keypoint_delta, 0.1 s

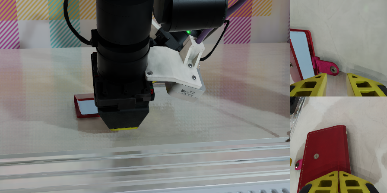R -24 166 611, -72 53 -45, -21 45 87, 0. L -33 173 483, -7 85 52, 15 52 -84, 22. Camera 197, 0 30 95, 100 0 0

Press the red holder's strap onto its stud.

R506507494507506497508508497 L500500500499498504501502496
